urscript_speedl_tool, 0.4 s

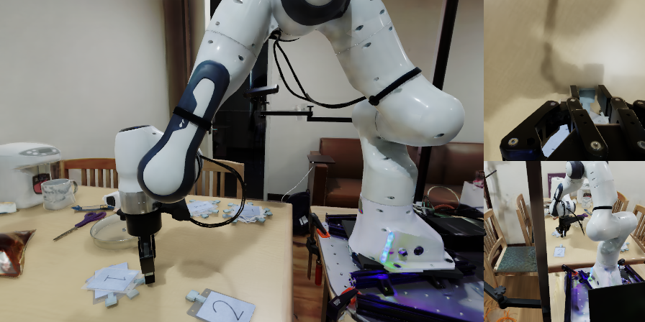R -215 396 504, 2 100 -2, 35 -2 -93, 30. Camera 417, 0 23 97, 100 -1 0

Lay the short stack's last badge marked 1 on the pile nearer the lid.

speedl(in_tool([0.003, -0.002, -0.045, 0.00, 0.00, 0.01]), a=5)
rq_move(255)
